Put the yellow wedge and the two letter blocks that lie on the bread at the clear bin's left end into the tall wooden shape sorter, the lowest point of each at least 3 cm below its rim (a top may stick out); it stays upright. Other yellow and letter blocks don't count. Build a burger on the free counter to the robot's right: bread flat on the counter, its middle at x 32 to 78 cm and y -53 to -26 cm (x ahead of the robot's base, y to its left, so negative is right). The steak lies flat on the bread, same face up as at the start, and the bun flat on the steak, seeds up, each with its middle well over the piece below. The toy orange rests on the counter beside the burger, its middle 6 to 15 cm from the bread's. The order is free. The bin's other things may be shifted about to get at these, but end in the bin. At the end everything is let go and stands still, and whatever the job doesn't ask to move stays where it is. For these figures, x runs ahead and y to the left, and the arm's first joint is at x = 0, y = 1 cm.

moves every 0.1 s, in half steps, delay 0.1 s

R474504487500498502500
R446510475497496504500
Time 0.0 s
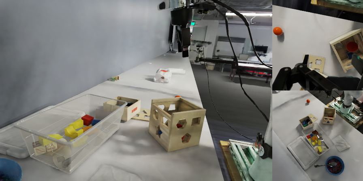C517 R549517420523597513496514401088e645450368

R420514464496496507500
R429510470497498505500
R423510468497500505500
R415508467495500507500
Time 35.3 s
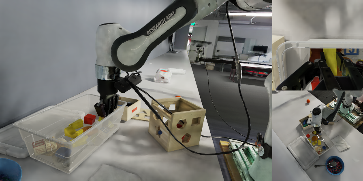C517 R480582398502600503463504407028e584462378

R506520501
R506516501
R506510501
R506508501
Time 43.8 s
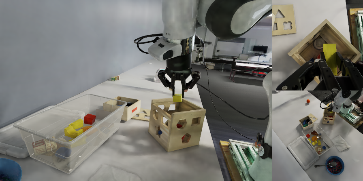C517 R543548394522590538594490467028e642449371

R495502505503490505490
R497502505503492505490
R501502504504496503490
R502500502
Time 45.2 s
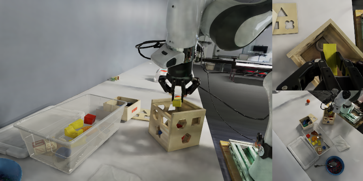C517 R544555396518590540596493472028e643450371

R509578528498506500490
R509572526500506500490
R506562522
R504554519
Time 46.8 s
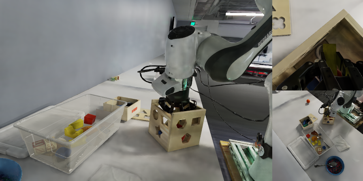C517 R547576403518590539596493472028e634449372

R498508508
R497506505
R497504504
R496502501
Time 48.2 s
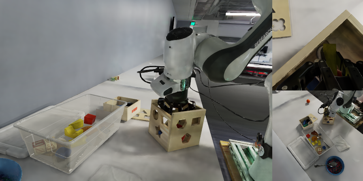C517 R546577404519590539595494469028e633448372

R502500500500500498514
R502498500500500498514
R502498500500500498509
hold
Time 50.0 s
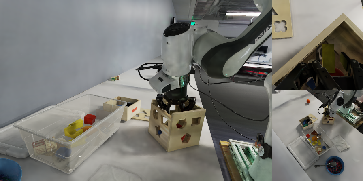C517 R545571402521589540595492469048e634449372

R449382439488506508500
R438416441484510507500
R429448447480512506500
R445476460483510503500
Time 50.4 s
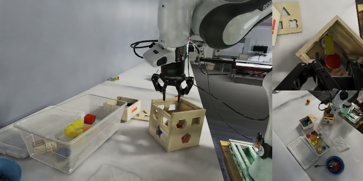C517 R537553395518591536594495466048e637449372

R436496465483512503500
R425510465481514504500
R412514462478518506500
R425514469480516506500
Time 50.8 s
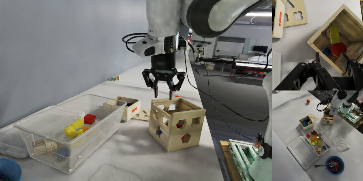C517 R528551391517594529592495462048e631448372

R416516471480518508500
R408518470479520512500
R397516465479522514500
R416514473481518513500
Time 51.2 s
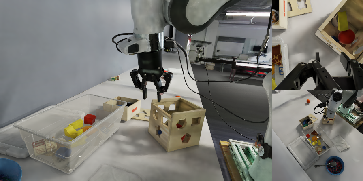C517 R517552387516597520590494456048e621449373

R414514473481520513500
R408516470481520515500
R398514468478522516500
R416512473483518513500
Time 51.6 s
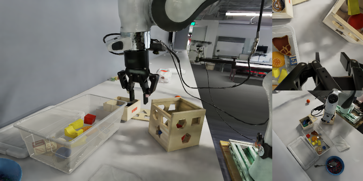C517 R506554383512599511586495450048e613450373

R413512475483520513500
R408512472483522515500
R396512467480524518500
R415510475483520515500
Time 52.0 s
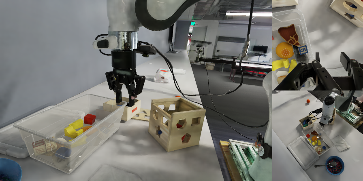C517 R495555379508600503582496444048e605452373

R413512477483520515500
R407512473482520517500
R396512469482522519500
R415508475485518515500
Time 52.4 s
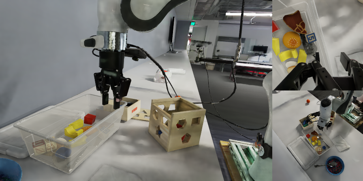C517 R483557376501600496578497437048e598455373

R413510475485520515500
R406508469482522517500
R397508465482524519500
R414506471485518515500
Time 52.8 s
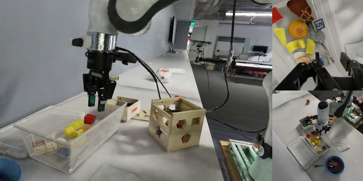C517 R472558373494599491573498432048e591458374

R412510470484518517500
R407512467484520519500
R397514465482524521500
R416512471484520517500
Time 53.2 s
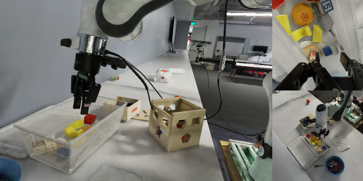C517 R461560369486598486568499426048e585462373

R420526472487518516500
R423534475487516516500
R425540475487516514500
R443530480489514512500
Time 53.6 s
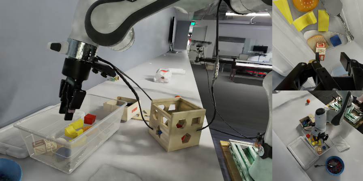C517 R451564366479596483563500422048e579466373

R454530485490512510500
R464526487492510509500
R470524486493508507500
R476516487493508507500
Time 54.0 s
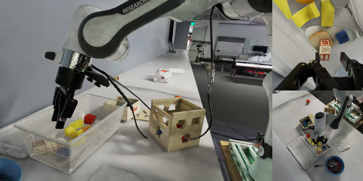C517 R446570365476595482560501420048e575470373

R478514487493506507500
R482512490493506507500
R484512491493506507500
R484512491493506505500
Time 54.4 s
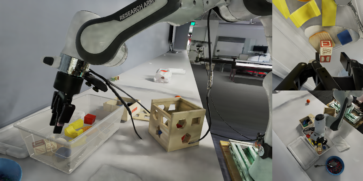C517 R444574364475595482559500420048e573472373

R485514491493506505500
R485514493495504505500
R485508493495504507500
R485502493495504507500
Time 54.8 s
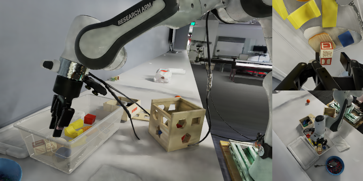C517 R444577364475595482559500419048e572473373

R487498493495504505500
R489494494493504505500
R489494494493504505500
R489494494493504505500
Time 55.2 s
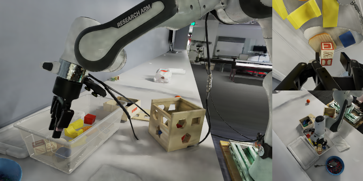C517 R444577364475595482559500419048e571473373

R491496496495504505500
R494498499
hold
hold
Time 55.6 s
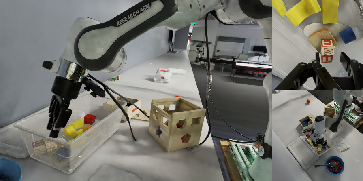C517 R442576363472594480557500418048e571473373

hold
hold
hold
hold
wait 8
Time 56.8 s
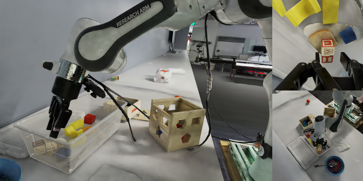C517 R442577363472594480557499418048e571473374

R498506502
R493516505
R493524505
R491528504
R491530502
R492528500
R492526498
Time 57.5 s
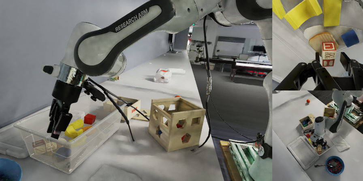C517 R442580363472594480557500418048e570474374

R493524496
R493520495
R493514496
R495510497
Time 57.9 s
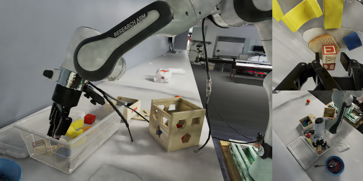C517 R442583363472594480557500418048e569476374

R494506499
R494504499
R494504499
R494504499
R494504499
R494504499
R494502499
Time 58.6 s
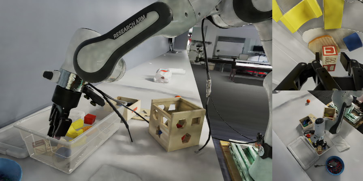C517 R442584363472594480557500418048e569476374

R494500499
R494498501
R494498501
R496498501
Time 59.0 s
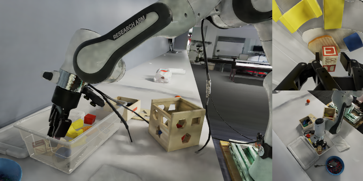C517 R441584363472594480557500418048e568476374

hold
hold
hold
hold
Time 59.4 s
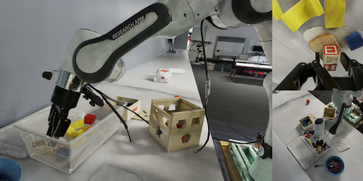C517 R441584363472594480557500418048e568477374

hold
R502500498500498498460
R502500498500498498460
R502500498500500498460
R502500500500500498463
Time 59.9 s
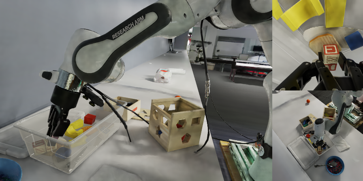C517 R441584363472594480558500418034e568477374

R504500501500500498470
R502500500500500498470
R502500502500500500470
hold
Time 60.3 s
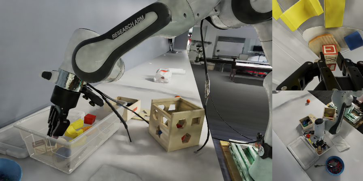C517 R441584363472594480558499418030e568476374

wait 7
R505456503
R511410506
R530372512500506500490
R551348518500510498490
R584356527502520498490
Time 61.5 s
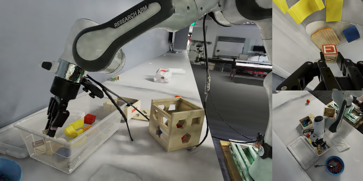C517 R440574364471593479557500418030e572473374

R615376537503526496490
R633416541505530497490
R639446542505532497490
R637466539505532497490
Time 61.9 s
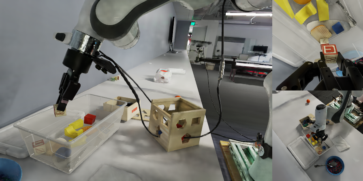C517 R450556367468593481549499413030e585462374

R602480528506524499490
R599486528506526501490
R600490530505528503490
R609490534505532503490
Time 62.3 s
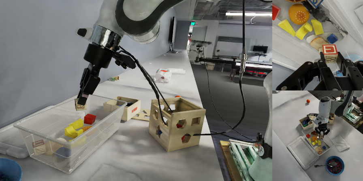C517 R464552371468593485538499408030e598455374

R588490528505524503490
R593486527505526503490
R596486529505528505490
R606486533505532505490
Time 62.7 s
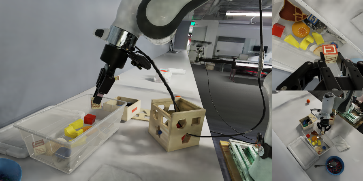C517 R475552375466594490528500404030e608451373

R586488527503524505490
R590486528503526505490
R593486533503528505490
R605488537505532505490
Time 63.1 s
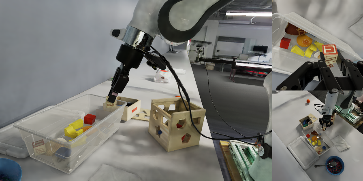C517 R486551378465594494516500401030e619449373

R584488529503524505490
R588486528505524505490
R591486526505526507490
R602486532505532507490
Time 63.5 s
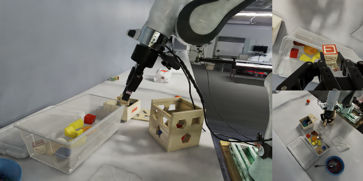C517 R497550382465594499505501400030e630449372

R581488524505524507490
R585486525505526507490
R590488528505528505490
R602488532505532505490
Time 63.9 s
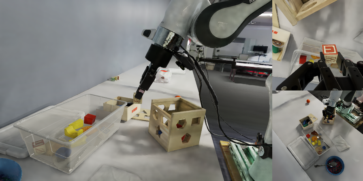C517 R507549386464593504493501400030e642449369

R583490525505524503490
R589488526505524503490
R595488527505528503490
R600488532505530503490
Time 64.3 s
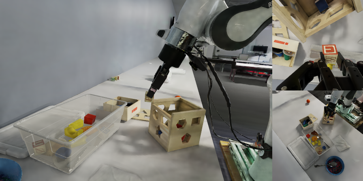C517 R518548389463593508482502402030e653452365

R584490527505524503490
R579490524505522503490
R569492520505520503490
R563492521505520503490
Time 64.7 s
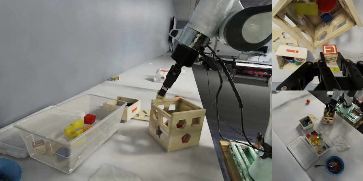C517 R528547392464592513472502404030e664457361

R555492519506518501490
R549494518506516501490
R542494514504514501490
R536496513504512501490
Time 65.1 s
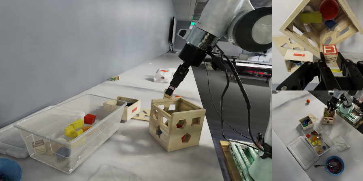C517 R534546394465592515467503406030e671461358

R534496513504512501490
R532496512504512501490
R532498514504512501490
R526498511504510501490
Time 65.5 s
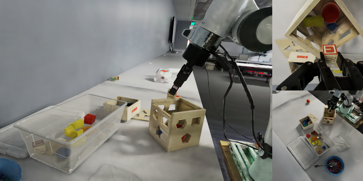C517 R538546395465592516463503407030e674463356

R520498510506508501490
R516498509506508501490
R513498509504506501490
R513498509504506501490
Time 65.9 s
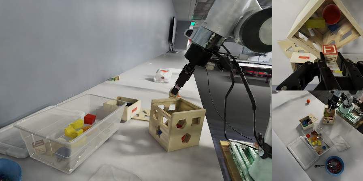C517 R539546395465592517462503407030e676465355

R511498508504506501490
R511500506
R507500504
R504500501
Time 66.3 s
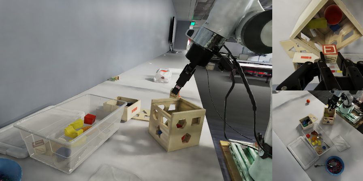C517 R540546396465592519460504408030e677466355

hold
hold
hold
hold
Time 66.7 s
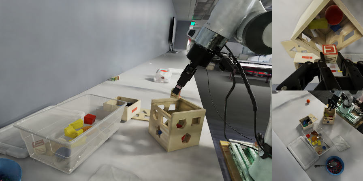C517 R541546396465592520459504409030e678466354

R493530503500498500490
R488560508500496500490
R486572509500494500490
R479586512
R475592513
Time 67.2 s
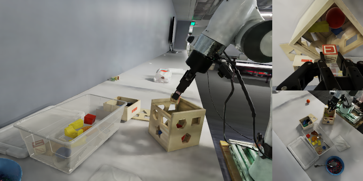C517 R541552397465592520460505408030e675464355

R473586511
R475580511
R476570509
R476560507
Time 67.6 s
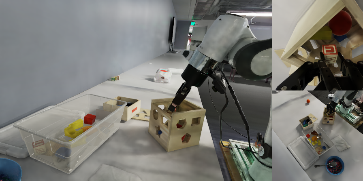C517 R539564398465592520462505408030e665458357

R478550506
R480540506
R483534505
R485528505
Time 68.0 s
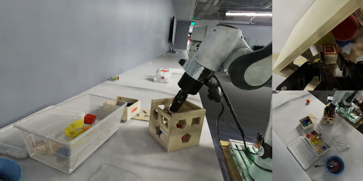C517 R538571399466592519462505408030e656454358

R487526506
R487526506
R487526506
R489524504
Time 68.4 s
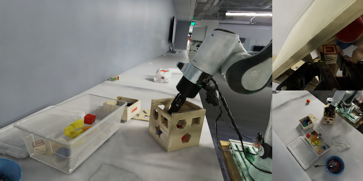C517 R537574399466592519462505408030e651452359

R489518504
R489510502
R491506502
R491504502
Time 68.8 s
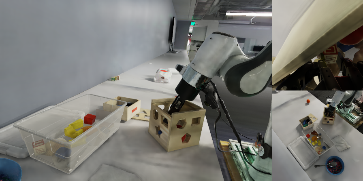C517 R537576399466592519462505408030e648451360

R491504502
R491504502
R494502501
R496502501
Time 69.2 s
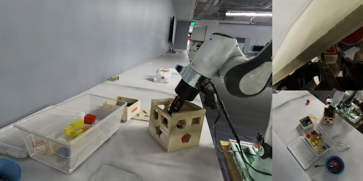C517 R536577399465592519462505408030e647451360

hold
hold
R498496502
R498496502
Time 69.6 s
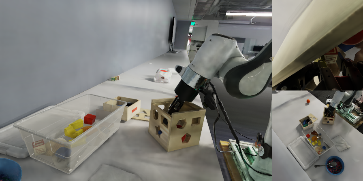C517 R536577399465592519462505408030e646451360

R498496500
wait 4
R502500500500500500514
R502500500500500500512
R502500500500500500512
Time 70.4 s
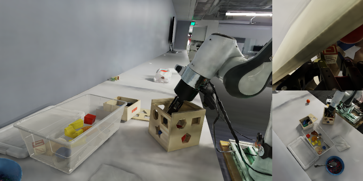C517 R535577399464592519462505408032e646451360

R502500500498500500507
hold
hold
hold
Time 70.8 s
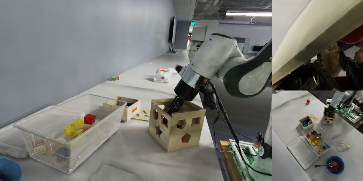C517 R535577400464591519462504408042e646451361

hold
hold
hold
hold
